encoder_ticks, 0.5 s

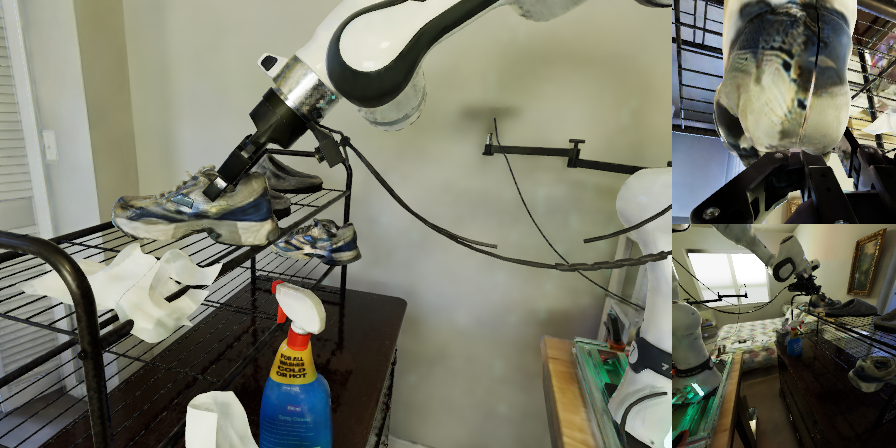R joints 45 3 -28 -124 24 168 -27, 669 194 406, 61 27 -74, -40 92 0, 20. Camera 294 678 529, 34 -90 -27, -93 -37 4
2559,2088,1732,633,2320,3965,1741,20

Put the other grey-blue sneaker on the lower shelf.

2562,2034,1723,617,2210,3939,1829,0
